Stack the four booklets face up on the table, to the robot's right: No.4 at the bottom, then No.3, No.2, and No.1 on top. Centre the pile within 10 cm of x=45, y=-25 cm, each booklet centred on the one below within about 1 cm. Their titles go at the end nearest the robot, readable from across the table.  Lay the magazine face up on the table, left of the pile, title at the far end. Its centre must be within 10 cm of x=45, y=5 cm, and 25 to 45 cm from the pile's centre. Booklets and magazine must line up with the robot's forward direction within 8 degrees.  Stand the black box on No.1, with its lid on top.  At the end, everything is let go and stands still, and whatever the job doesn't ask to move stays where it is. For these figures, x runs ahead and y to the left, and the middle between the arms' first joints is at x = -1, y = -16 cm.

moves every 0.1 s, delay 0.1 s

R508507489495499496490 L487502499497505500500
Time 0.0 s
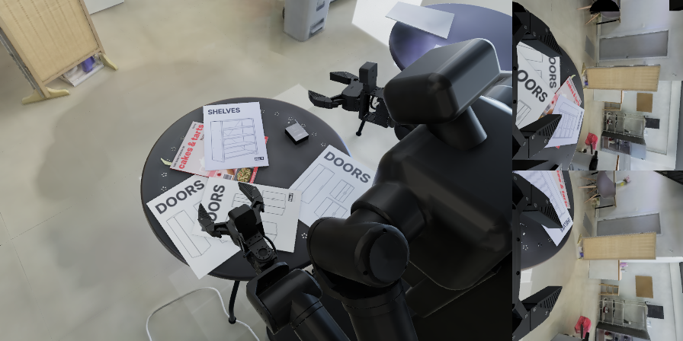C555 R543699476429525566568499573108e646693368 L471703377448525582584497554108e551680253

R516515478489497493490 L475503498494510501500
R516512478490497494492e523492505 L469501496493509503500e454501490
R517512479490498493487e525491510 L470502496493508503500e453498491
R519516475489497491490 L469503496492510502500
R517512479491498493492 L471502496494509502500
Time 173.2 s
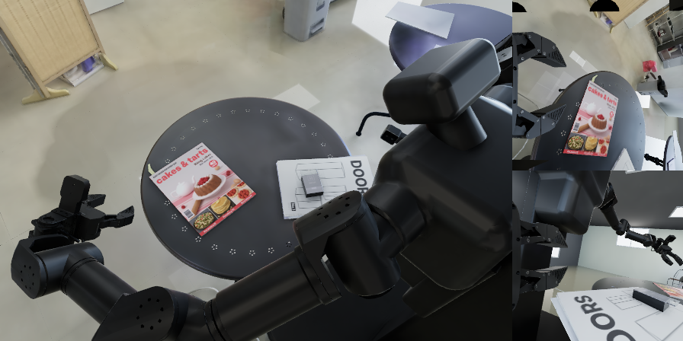C555 R593725383438499421486599510041e668644436 L406712372517571568592513464076e464651286

R505513519497510497500
R504512518498510498500
R502514526497514498500
R506514522498511497500
R505514522498511497500
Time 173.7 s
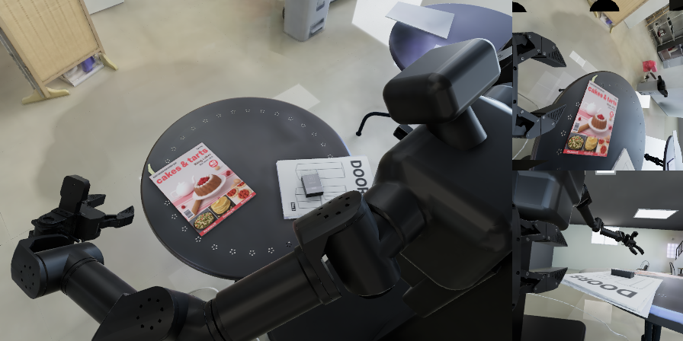C555 R595731395422499437493599507044e668646434 L406712372517571568592513464076e464651286

R503515529497514498500
R505514522497511498500
R504514521497511497500
R502516528497514497500
R503512518498510498500
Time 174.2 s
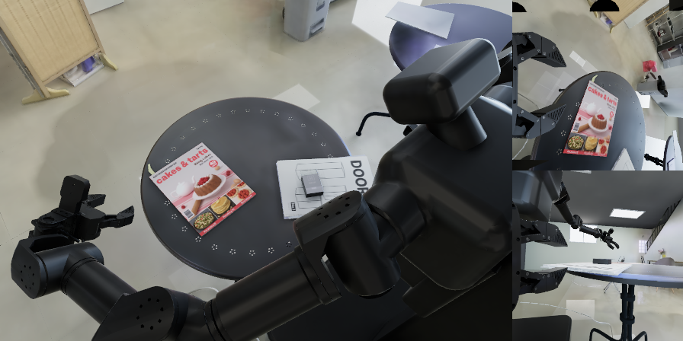C555 R596738410409499458498600503044e668650433 L406712372517571568592513464076e464651286

R498510510499507498500
R492509512498508498500
R485507507499506499500
R481504499500503500500
R483500497
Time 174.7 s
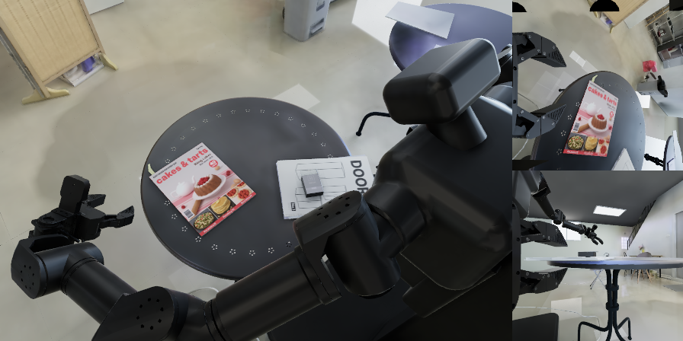C555 R591742414405501468501600501044e667653432 L406712372517571568592513464076e464651286

R487499497
R489499498
R489499497
R490499498
R491499498
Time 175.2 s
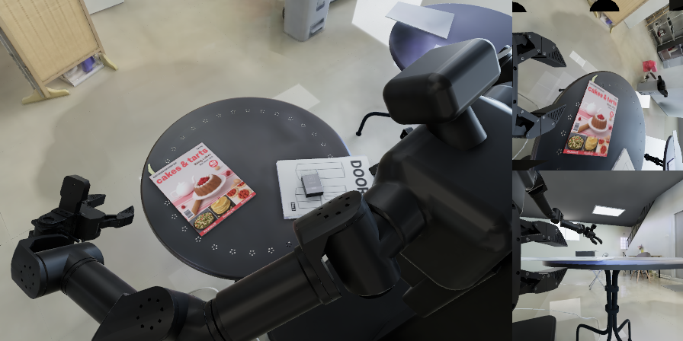C555 R586742413405501469501600501044e666654432 L406712372517571568592513464076e464651286

R491499498
R491499498
R493499499
R496499500
R498500500
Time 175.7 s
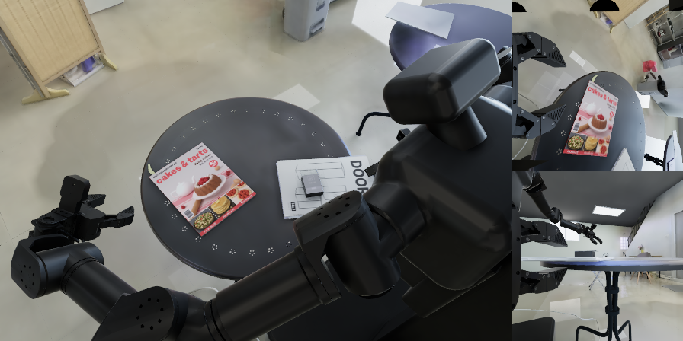C555 R584742412405501469500600501044e665655432 L406712372517571568592513464076e464651286

hold
hold
hold
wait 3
R500500500499500500460
R500500500499500500460
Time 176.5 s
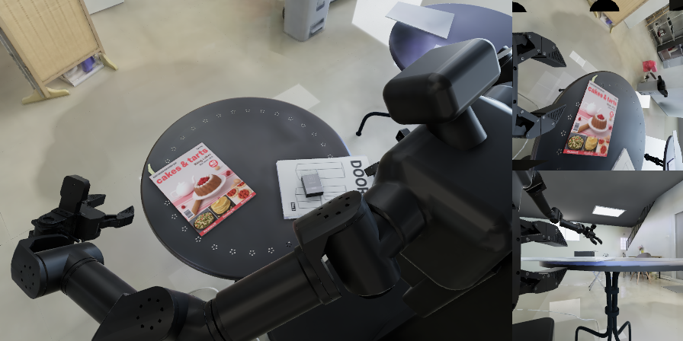C555 R583742412405500469500600501035e665655432 L406712372517571568592513464076e464651286

R500500500500500500466
R500499500500500500485
R500499500500500500494
R500499500500500500495
R500499500500500500495
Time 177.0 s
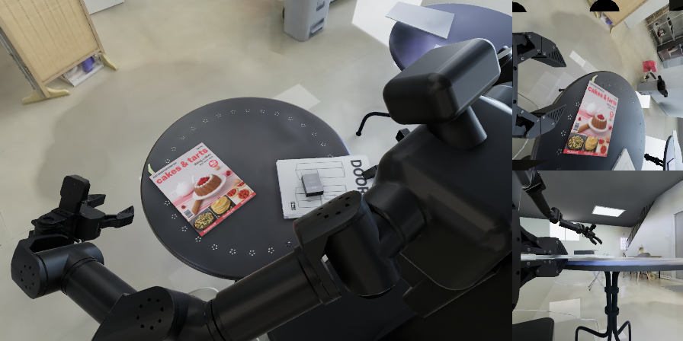C555 R583742412405500469500600501006e666654433 L406712372517571568592513464076e464651286

R500494500499500502495
R500489500499500504495
R495477505499506502495
R490467511500511499495
R483473513499515497495
R477484512499518497495
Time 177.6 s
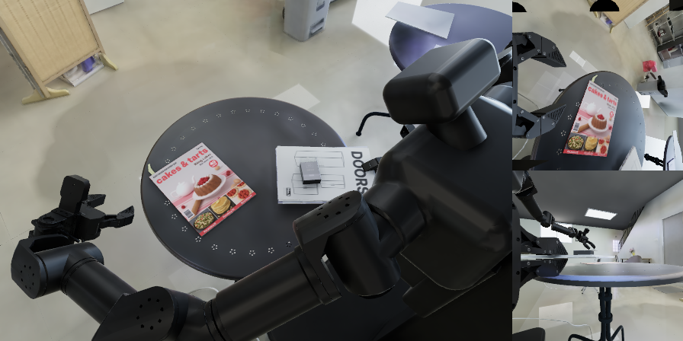C555 R579732417402500483500600500006e669649433 L406712372517571568592513464076e464651286

R474490509498518497495
R475493508498518496495
R474493509499519497495
R472492507498519497495
R472493507498518497496
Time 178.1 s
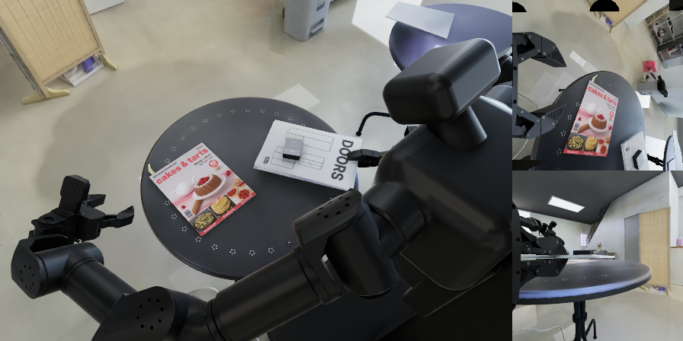C555 R566729423402508518508600497006e669651431 L406712372517571568592513464076e464651286

R472492508498518498496
R472493508498518498496
R473492506498517498495
R482494503498511499496
R485495502499509499496
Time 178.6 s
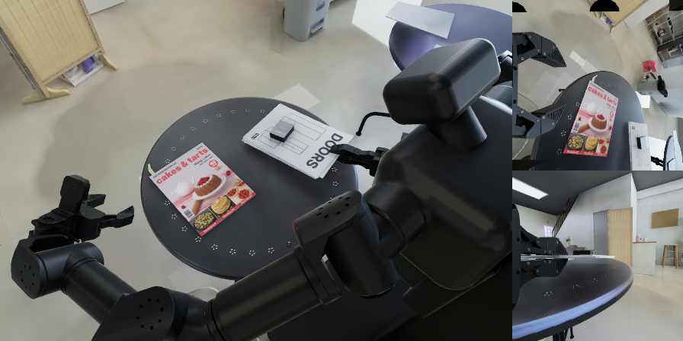C555 R555726428412513545511599492006e662664428 L406712372517571568592513464076e464651286

R487498506500510498496
R484495503499509500496
R488496503499507499496
R493497501499504500496
R495500501e501507491
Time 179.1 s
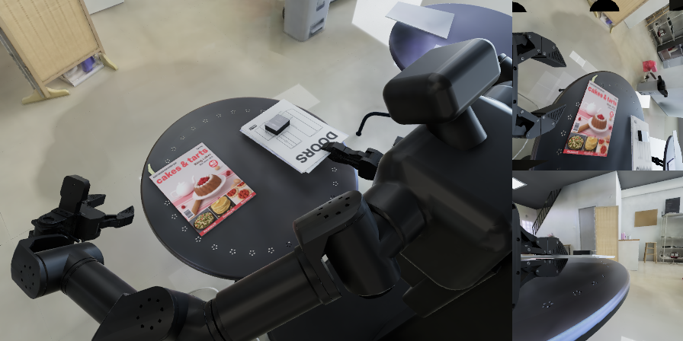C555 R550726430419517556513599490006e657672424 L406712372517571568592513464076e464651286

R497505502500502500496e502507490
R499508501
R498507501
R498506502500502500496
R499503501
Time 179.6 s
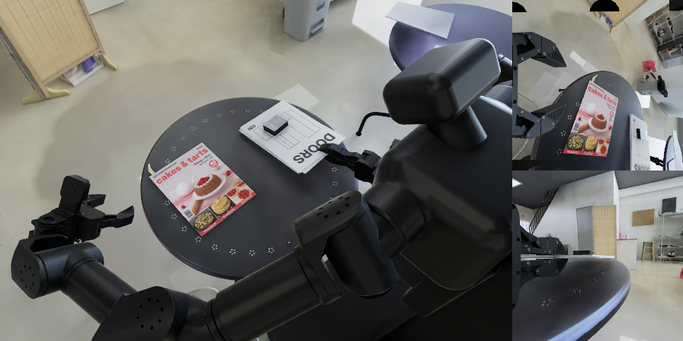C555 R549729431420517558513599489006e656675421 L406712372517571568592513464076e464651286

hold
hold
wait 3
R499503500
R499507500
R499506499501500500514
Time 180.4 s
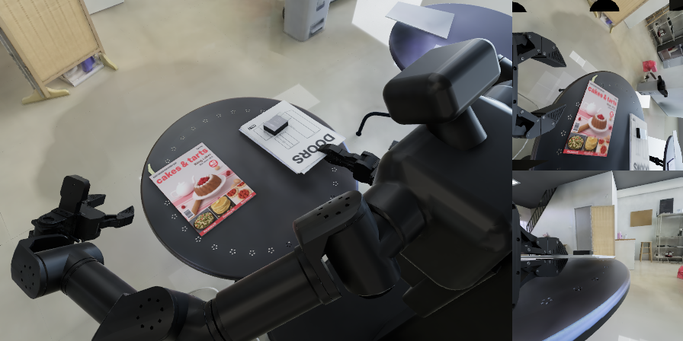C555 R548730431421517559513599489006e655677420 L406712372517571568592513464076e464651286

R500502500501500500508
R500500499500499500505
hold
hold
hold
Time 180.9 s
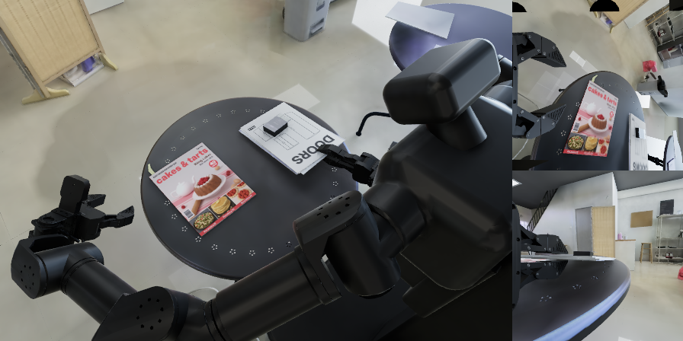C555 R548730431421516559513599490013e655676421 L406712372517571568592513464076e464651286

R499506500494500494508
R499511500489500488508
R499507501488500486513
R499506501488500486509
R499505500489500488511e494492513
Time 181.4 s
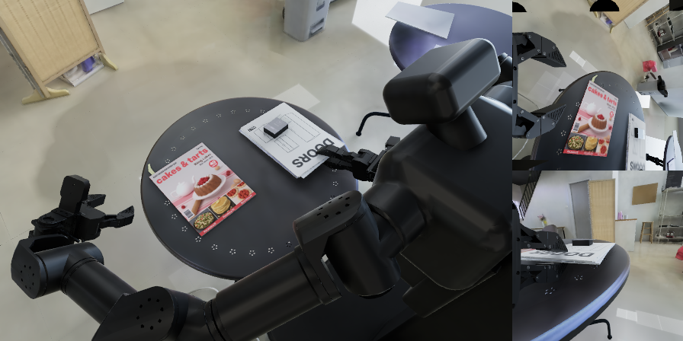C555 R549736430427542554532591472025e653674425 L406712372517571568592513464076e464651286

R501505498489500488507e495493510
R512505490494500493505
R517502485
R517508485
R516504487
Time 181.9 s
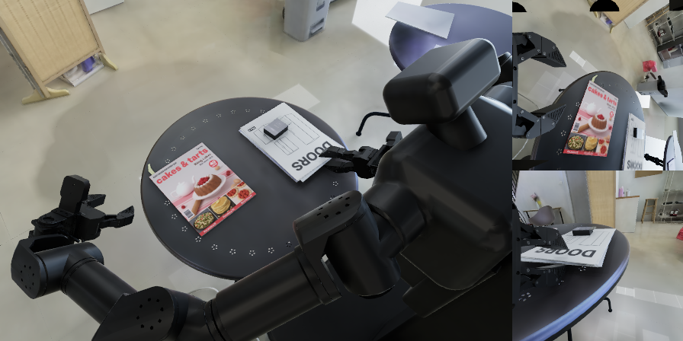C555 R553738426431554549541584464032e653673427 L406712372517571568592513464076e464651286

R515498489
R516500487e515500490
R513490489e512499493
R514483489
R508488492
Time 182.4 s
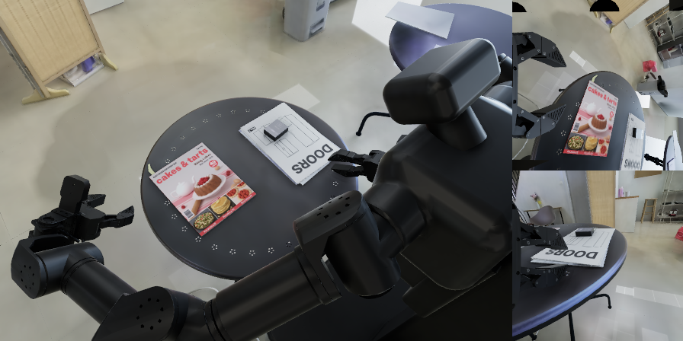C555 R558734422431553549540584465032e657673424 L406712372517571568592513464076e464651286

R504499495
R503502499
R502502499
R501502500
hold
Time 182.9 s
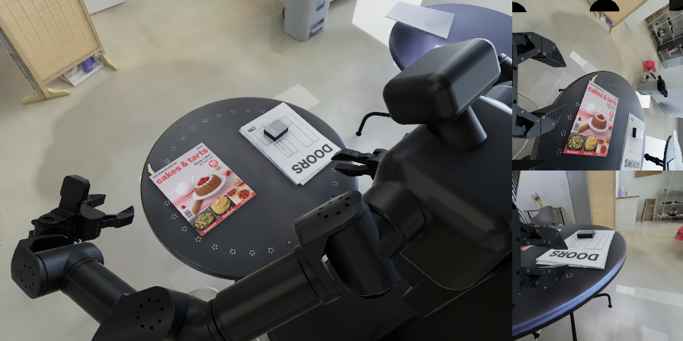C555 R560732420432554549541584464032e656672425 L406712372517571568592513464076e464651286

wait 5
R495502498494498494500
R489505497488497489500
R482498501488497490505
R481498500488497489505
R480498500489497489506e481498512
R479498501489497490500e485499508
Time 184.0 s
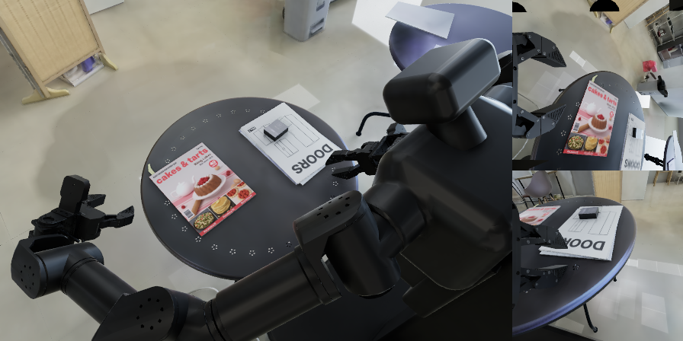C555 R556736417444577530559563450036e649670432 L406712372517571568592513464076e464651286

R481500502489497490505
R481499503489497490500
R483502506493499494500
R486505508497500498500e496506496
R493508505e503508492
